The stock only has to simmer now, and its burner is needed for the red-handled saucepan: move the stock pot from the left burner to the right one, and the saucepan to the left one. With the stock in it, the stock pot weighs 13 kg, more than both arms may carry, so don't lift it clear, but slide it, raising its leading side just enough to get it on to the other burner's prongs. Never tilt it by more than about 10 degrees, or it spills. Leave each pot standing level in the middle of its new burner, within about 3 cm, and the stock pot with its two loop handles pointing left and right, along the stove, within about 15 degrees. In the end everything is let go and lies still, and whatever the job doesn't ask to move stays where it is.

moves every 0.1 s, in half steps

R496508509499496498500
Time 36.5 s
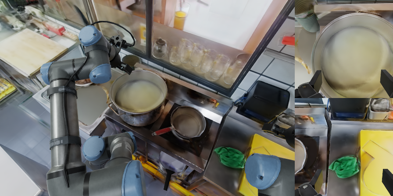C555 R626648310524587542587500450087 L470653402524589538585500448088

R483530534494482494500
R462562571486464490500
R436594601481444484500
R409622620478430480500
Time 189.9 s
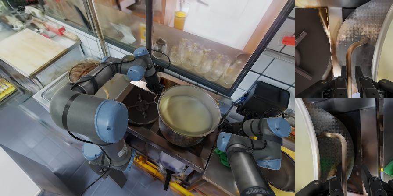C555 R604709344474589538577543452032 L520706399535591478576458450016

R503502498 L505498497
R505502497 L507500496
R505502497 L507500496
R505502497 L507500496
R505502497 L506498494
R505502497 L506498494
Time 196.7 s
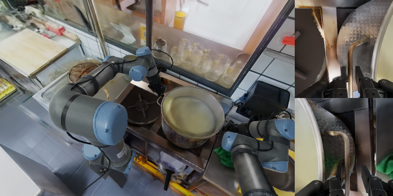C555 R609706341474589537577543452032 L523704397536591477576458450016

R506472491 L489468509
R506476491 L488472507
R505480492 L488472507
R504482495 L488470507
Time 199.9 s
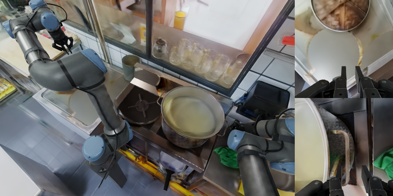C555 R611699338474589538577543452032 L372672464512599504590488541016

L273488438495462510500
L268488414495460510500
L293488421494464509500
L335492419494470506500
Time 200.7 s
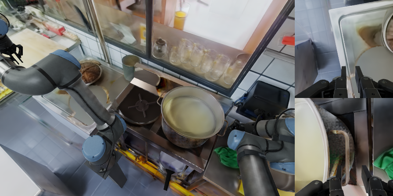C555 R611699338474589538577543452032 L305667435500600500567500575016

L491502494
L498504501
L501504502
L501504502
L501504502
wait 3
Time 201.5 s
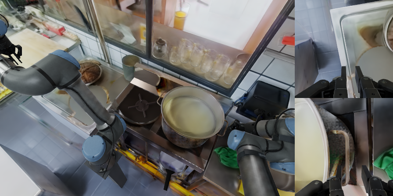C555 R611699338474589538577543452032 L305668434500600500567500575016

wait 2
R502500499
R505502497501498497500
R512506493501494494500
R520510487504488491500
R528514480504484488500
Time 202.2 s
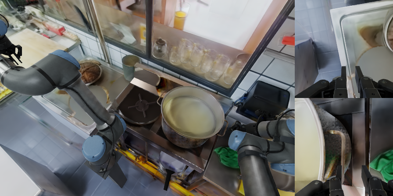C555 R613700336475589538580541457032 L305668434500600500567500575016

R533516477505482485500
R537518472506480482500
R542520469506476480500
R546522464507474477500
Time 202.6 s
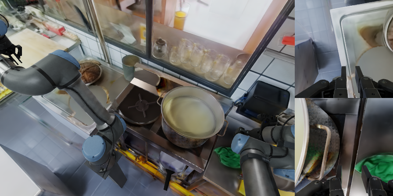C555 R620703332480590538590532470032 L305668434500600500567500575016

R550524459506470475500
R553526456506468475500
R553526453505466474500
R554528450504466472500
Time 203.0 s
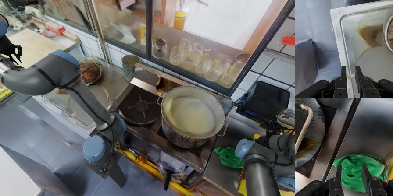C555 R630707324487591538598518490032 L305668434500600500567500575016

R553528446503464470500
R556526442503462470500
R554526439500462469500
R551528438498462471500
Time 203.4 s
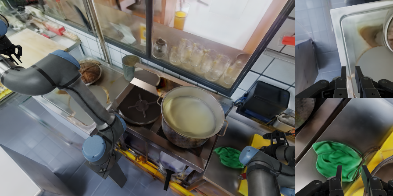C555 R640712314496593537599498514032 L305668434500600500567500575016

R547528436496462472500
R546526434496460472500
R543526433494460471500
R541524433492462472500
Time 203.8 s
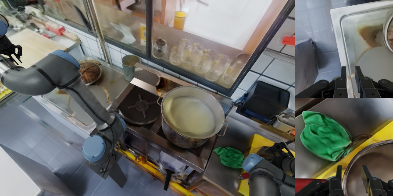C555 R648717302504594535590482539032 L305668434500600500567500575016

R536524433491464475500
R534522434492464476500
R529522437491464477500
R527520441492466479500
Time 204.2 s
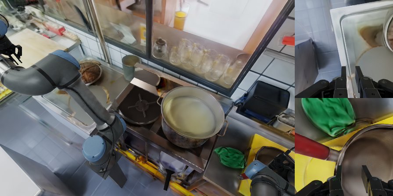C555 R654720291510594532578472557032 L305668434500600500567500575016

R522518444491470482500
R519516448492472484500
R515516453491476485500
R513514457492478486500
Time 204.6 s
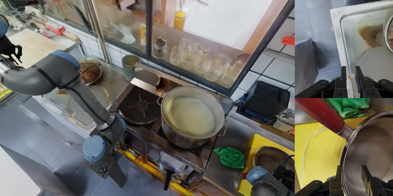C555 R658723281515595529561468573032 L305668434500600500566500575016

R510510463491482489500
R507508470493486493500
R505506478494490494500
R502506485498494497500
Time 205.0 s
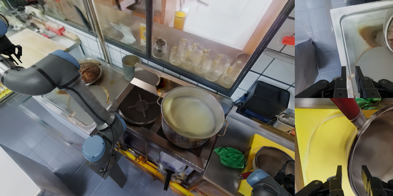C555 R659725276517595526553468579032 L305668434500600500566500575016

R500502493
hold
hold
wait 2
R501510502
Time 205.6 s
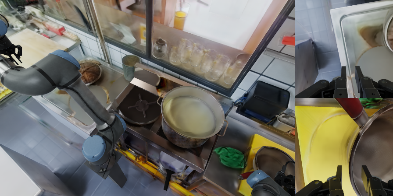C555 R660725276518595527552468579032 L305668434500600500566500575016

R505518504
R507522507
R506520506
R506518506
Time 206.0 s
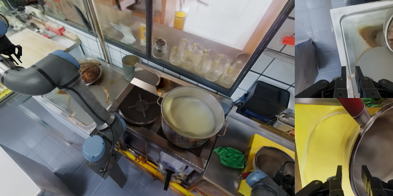C555 R661728276518595527552468579032 L305668434500600500566500575016

R505516504
R505514504
R502514503
R502514503
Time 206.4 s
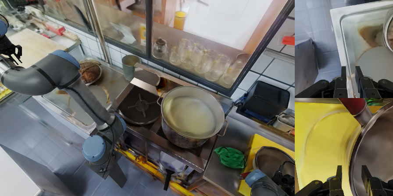C555 R661731277518595527552468579032 L305668434500600500566500575016

R502512503
R504510502
R504508502
R502508503
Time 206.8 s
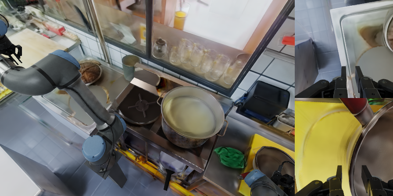C555 R662733278518595527552468579032 L305668434500600500566500575016

R502508503
R501508502
R503506501
R503506501
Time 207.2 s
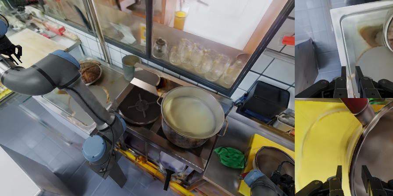C555 R662734278518595527552468579032 L305668434500600500566500575016

R503506501
R503504501
R501504502
R501506502
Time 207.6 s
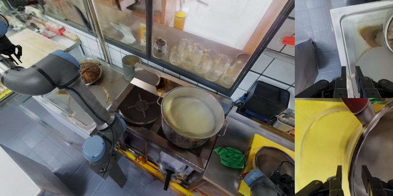C555 R662734278518595527552468579032 L305668434500600500566500575016

R501506502
R503506501
R503506501
R503506501
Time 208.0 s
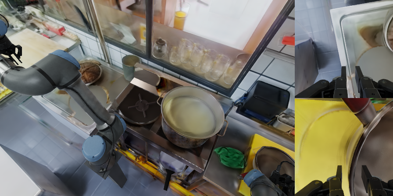C555 R663735279518595527552468579032 L305668434500600500566500575016

hold
hold
hold
hold
R500500500500500500468
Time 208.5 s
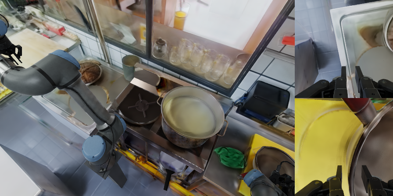C555 R663736279518595527552468579032 L305668434500600500566500575016

R500500500500500500468
R500500500500500500469
R500500500500500500484
R500500500500500500495
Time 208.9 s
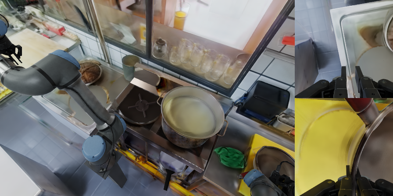C555 R663736279518595527552468579005 L305668434500600500566500575016

R501500502500500500495
R501500502500500500495
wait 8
R500488500
R500476500
R500464500
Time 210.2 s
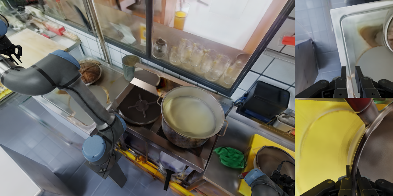C555 R663734278517595526552469579005 L305668434500600500566500575016

R501464502
R501464502
R503464501
R503462501
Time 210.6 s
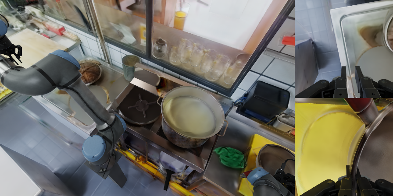C555 R663728279517595526552469579005 L305668434500600500566500575016

R503470501
R500482500
R500494500
hold
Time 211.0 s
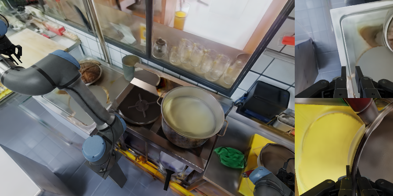C555 R663725279517595526552468579005 L305668434500600500566500575016

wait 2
R497490507
R488472526
R469442552498500501495
R449414574
R426390581
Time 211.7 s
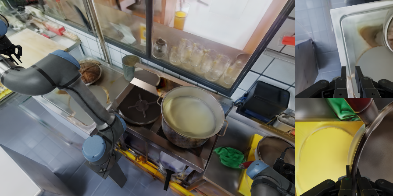C555 R656714288517595525552470580005 L305668434500600500566500575016

R407376579
R390366566
R383366547
R385374524
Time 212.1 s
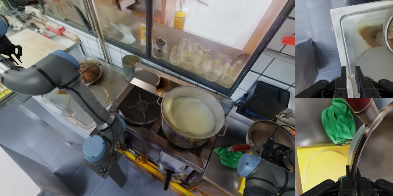C555 R636691299517595525552470580005 L305668434500600500566500575016

R396388503
R413406488
R436430483502500499495
R463456485
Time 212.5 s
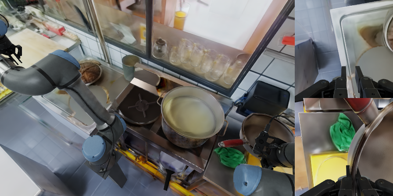C555 R621675298517595526552469580005 L305668434500600500566500575016

R486480492
R498494497
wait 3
R497494511
R490482537
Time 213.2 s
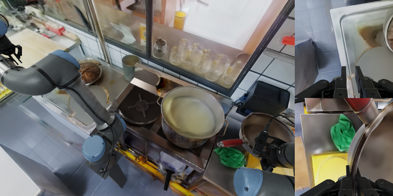C555 R620673297517595526552469579005 L305668434500600500566500575016

R474464580
R454450623497500502495
R427442663
R395442695496500505495
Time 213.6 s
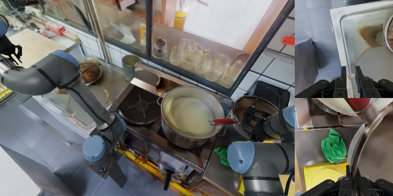C555 R613665317516595525553470580005 L305668434500600500566500575016

R356446716
R314458728497500502495
R268474726
R339490642
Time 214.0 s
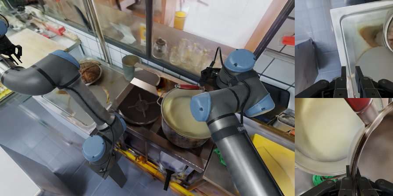C555 R581657358515596524553472580005 L305668434500600500566500575016

R315502627
R271514623498502497495
R290514609
R288528580
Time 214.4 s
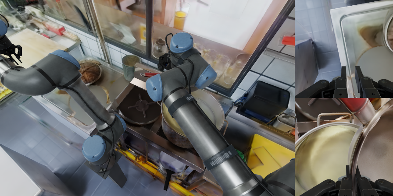C555 R540658381516596523553472580005 L305668434500600500566500575016

R263540565503500498495
R283534557
R306542529
R300544516503500498494
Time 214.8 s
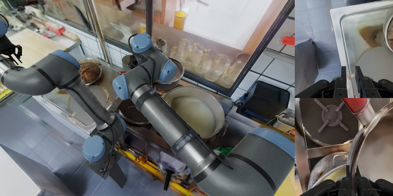C555 R502665390517595524553470580005 L305668434500600500566500575016

R247560506
R314550493503498498495
R389532491
R452514495
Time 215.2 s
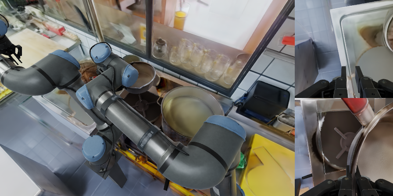C555 R470673390517595526552469580005 L305668434500600500566500575016

R490504499
hold
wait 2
R499518503
R497558511
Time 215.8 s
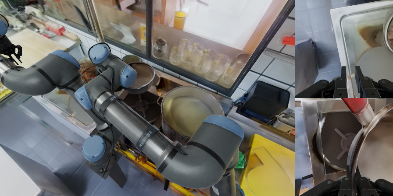C555 R469675390517595526552469580005 L305668434500600500566500575016

R498614520
R506662525
R517688520
R528692511
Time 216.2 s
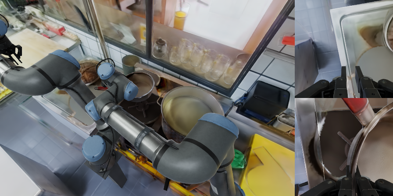C555 R470703394517595526552468580005 L305668434500600500566500575016

R536678501
R536646494
R528594492
R514542496
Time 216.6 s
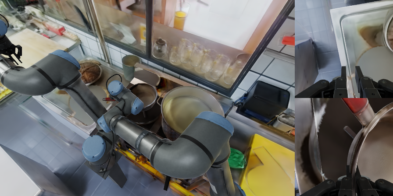C555 R476727393517595526552468580005 L305668434500600500566500575016

R504510500
hold
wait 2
R503508501
R503514501
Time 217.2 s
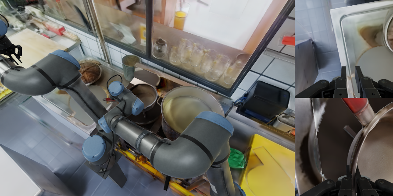C555 R476728393517595526552469580005 L305668434500600500566500575016

R502518499
R502516499
R502516499
R502514499
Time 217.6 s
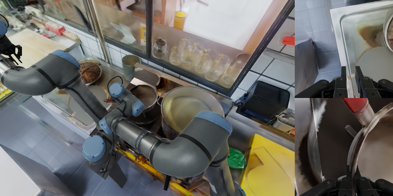C555 R476731393517595526552469580005 L305668434500600500566500575016

R502512499
R503510498
R504510500
R503510501
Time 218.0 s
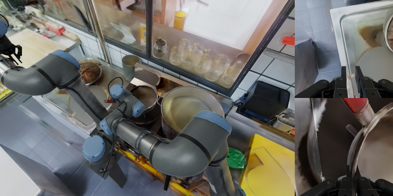C555 R477733393517595526552469580005 L305668434500600500566500575016

R500510500
R502510499
R502508499
R502506499
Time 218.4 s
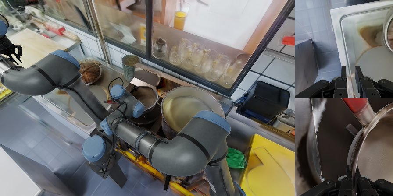C555 R477734393517595526552469580005 L305668434500600500566500575016

R502506499
R502508499
R502508499
R502508499
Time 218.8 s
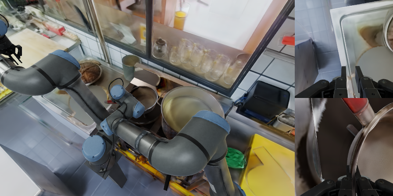C555 R477735393517595527552468580005 L305668434500600500566500575016

R502508499
R502508499
R503510498
R503510498
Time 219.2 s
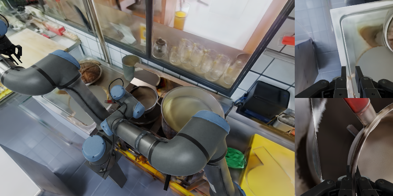C555 R477735393517595527552468580005 L305668434500600500566500575016

R503508498
R503506498
R503506498
R503506498
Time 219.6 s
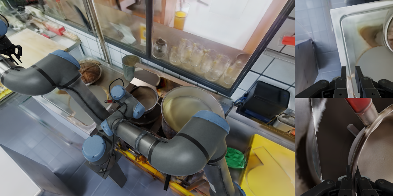C555 R477736393517595527552468580005 L305668434500600500566500575016

R502504499
hold
hold
hold
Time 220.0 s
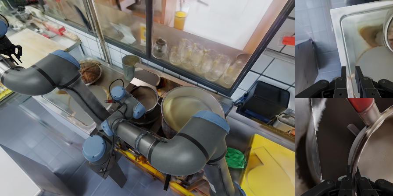C555 R477736393517595526552469580005 L305668434500600500566500575016

R500500500500500500524
R500500500500500500524
R500500500500500500524
R499500498500500500514
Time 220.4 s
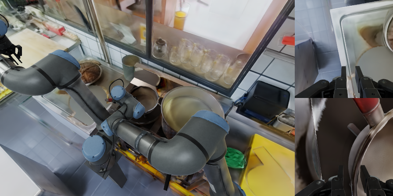C555 R477737393517595526552469580028 L305668434500600500566500575016

hold
hold
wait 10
R498488497
R497476495
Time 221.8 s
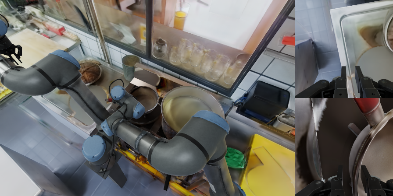C555 R477736392517595526552469580029 L305668434500600500567500575016

R495468492
R493466493
R493466493
R493466493
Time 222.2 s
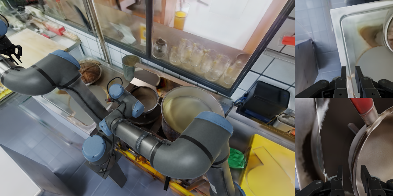C555 R476730391517595526552469580029 L305668434500600500567500575016

R493468493
R494472494
R496484498
R498492501
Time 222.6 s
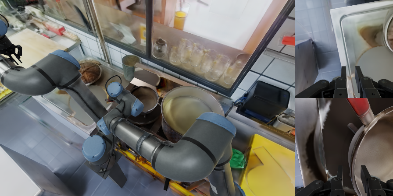C555 R476726390517595526552469580029 L305668434500600500567500575016

hold
hold
R496474500
R487412494
R481336481
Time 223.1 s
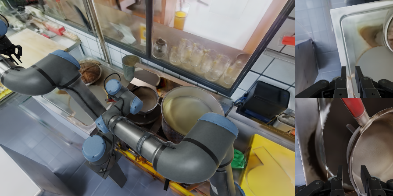C555 R475721389518595526552469580029 L305668434500600500567500575016

R486288466
R498294459
R504350465
R503428482
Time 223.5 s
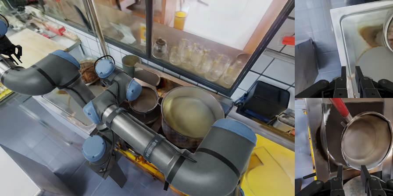C555 R473684382517595526552469580029 L305668434500600500567500575016

R501482494
hold
hold
hold
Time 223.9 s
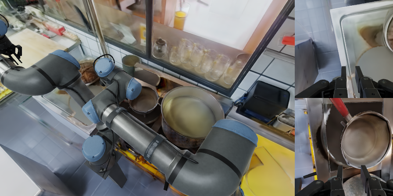C555 R474683382517595526552469580029 L305668434500600500567500575016

hold
hold
hold
hold
